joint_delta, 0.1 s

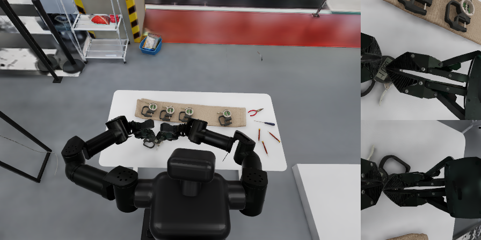R joints -56 -16 79 -88 -25 35 25, 435 184 63, 12 70 -70, 98 0 18, 0. L joints -61 66 -84 -104 28 25 -36, 451 214 48, 21 -47 -86, -97 -17 -14, 0. Camera -153 37 1304, 50 0 -86, 2 -100 1

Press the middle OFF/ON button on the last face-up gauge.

L506497498507498493505500
